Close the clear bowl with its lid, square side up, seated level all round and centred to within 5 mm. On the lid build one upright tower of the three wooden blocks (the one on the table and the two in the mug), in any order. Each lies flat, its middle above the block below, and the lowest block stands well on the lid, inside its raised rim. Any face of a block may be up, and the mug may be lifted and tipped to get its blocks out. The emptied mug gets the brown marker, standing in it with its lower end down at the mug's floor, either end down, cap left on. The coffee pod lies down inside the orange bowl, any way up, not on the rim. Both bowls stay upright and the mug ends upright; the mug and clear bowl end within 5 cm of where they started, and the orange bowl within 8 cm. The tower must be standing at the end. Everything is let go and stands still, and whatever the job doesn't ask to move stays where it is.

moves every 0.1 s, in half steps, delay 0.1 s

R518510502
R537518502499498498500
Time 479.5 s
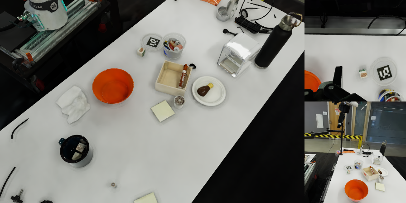C563 R467612448481596519564498577088e370540478

R570544506497496497500
R595566512496494495500
R619590514495492493500
R632604516495492491500
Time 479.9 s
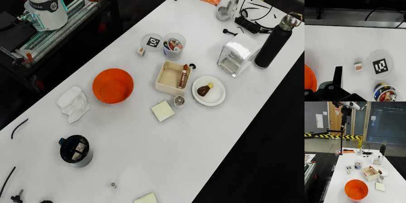C563 R475618448483597516562497579088e375539476

R641614515492490490500
R642616514490488491500
R641616510488488489500
R643614510488486489500
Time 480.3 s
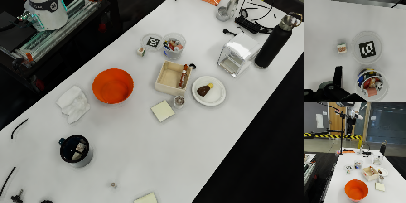C563 R494635450489599512556496583088e389539470

R645614509487486487500
R647614508488488489500
R645616509490488489500
R643618510490490491500
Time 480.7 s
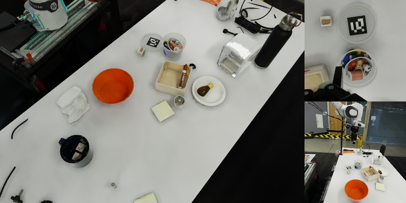C563 R513653452495600505549498587088e405542464

R627608507493492492500
R612598506494494494500
R585574502497498497500
R566552500
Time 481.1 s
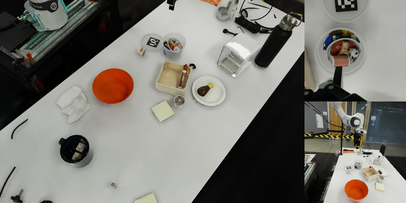C563 R528670454499600501544499590088e422550458

R546526497
R532508493
R521498495
R517496494
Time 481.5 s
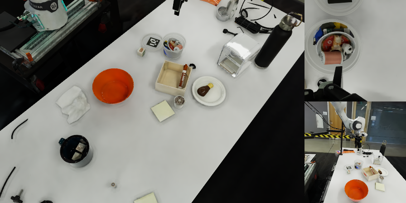C563 R533675454499600502544499590088e428554456

R513496495
R513498494
R509498495
R507500495
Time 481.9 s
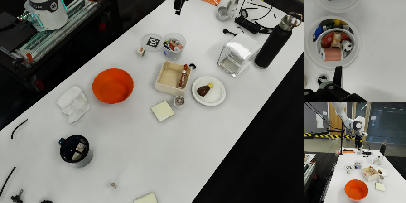C563 R535674454500600501544499590088e428554456

R503502497
hold
hold
hold
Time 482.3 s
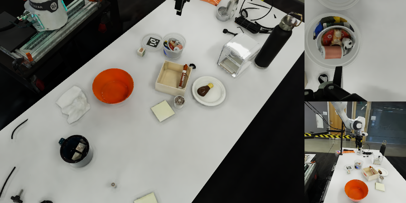C563 R536675454500600501545500589088e429555456

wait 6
R483512506498500501495
R468528511500502500495
R446562521499506498479
R428590525499510498483
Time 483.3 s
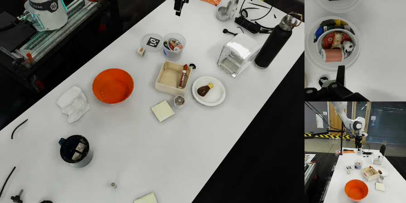C563 R534677454498600500545500589082e429555456

R419610528499514496465
R416618527499516496476
R419622528498518494463
R423624527498518494469
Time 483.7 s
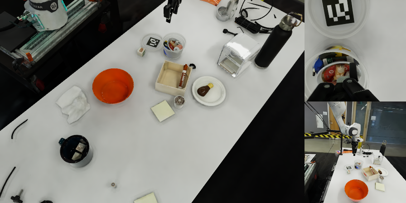C563 R523692458498600500551501586054e431556456

R430620524501516496479
R438614522501514496489
R458590514501510496500
R474568509501506496500
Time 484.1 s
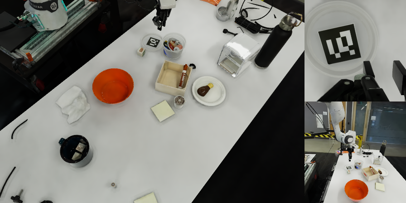C563 R513710462498600499557502582028e436559457

R489538506501504496500
R497516503502504493500
R501504502502502493500
R501498502500502494500
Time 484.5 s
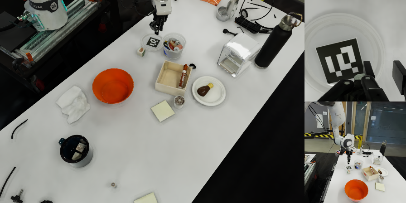C563 R511717463498600499559502581028e439563457

hold
R496498501
R494500502
R492500501
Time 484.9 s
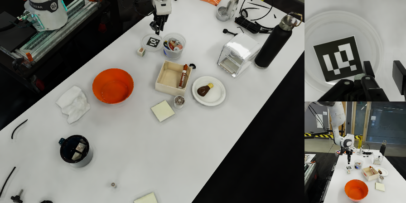C563 R512717463499600499559501580028e439563457

R494498500
R496496499
R498494501
R500494500
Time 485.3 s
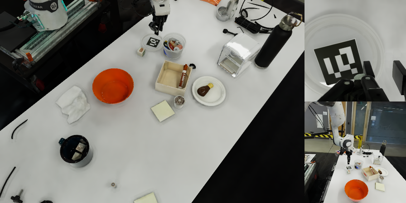C563 R511718463500600499560500580028e439563457

R500494500
R499496498
hold
hold
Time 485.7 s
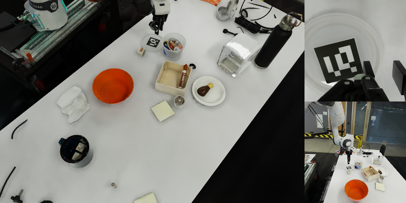C563 R511717463501600499560500580028e439562457

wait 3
R501514502
R500526506
R502538506
R505548507
R508550506
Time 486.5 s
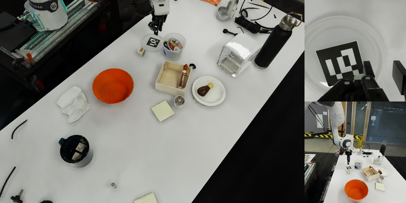C563 R510718463500600499559501580028e439563458

R512546504
R516536503
R520526502
R520518502
